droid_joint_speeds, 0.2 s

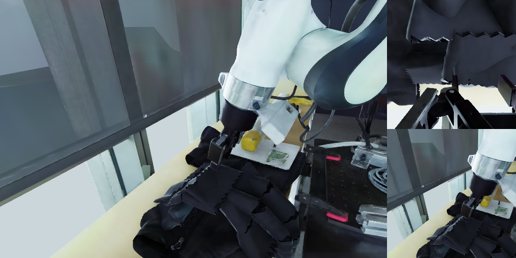R joints 42 16 -18 -137 -18 170 42, 529 226 173, 33 1 -94, 0 100 1, 55. Camera 341 578 444, 54 -73 -41, -82 -56 -9

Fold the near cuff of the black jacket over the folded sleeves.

[0.07, -0.27, -0.05, -0.09, -0.07, -0.18, 0.03, 0.38]
